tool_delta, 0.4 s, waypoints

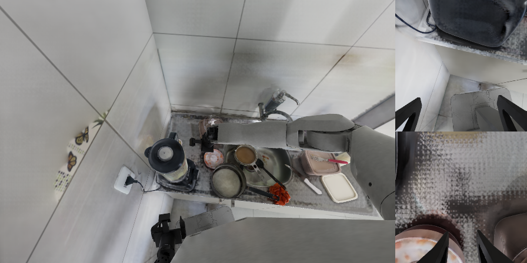R 37 857 361, -20 98 2, 1 -2 100, 33. L -125 778 -19, -8 76 64, 99 -1 13, 89. Base. Head -15 61. Camera 1035, 0 87 49, 100 0 0

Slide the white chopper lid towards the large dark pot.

R484500497501500499501 L500500500500500500499 B500500500 E500500
